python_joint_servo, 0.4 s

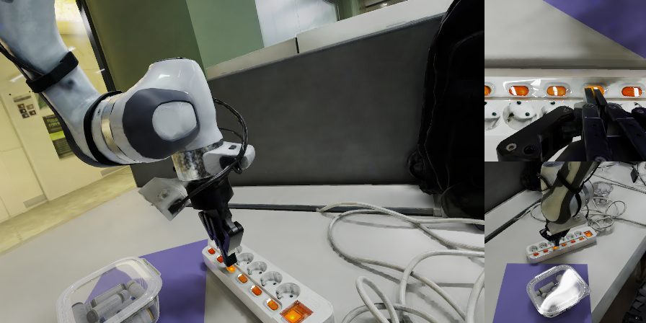R joints -3 25 1 -132 2 158 24, 524 -26 62, 0 0 -100, 48 88 0, 0. Camera 178 -322 352, 82 52 -25, 47 -85 -22
arm.servo_j([-0.049, 0.442, 0.009, -2.304, 0.032, 2.752, 0.414])
arm.gripper.move(0.000)

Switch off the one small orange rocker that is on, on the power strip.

arm.servo_j([-0.051, 0.283, 0.006, -2.331, 0.029, 2.608, 0.409])
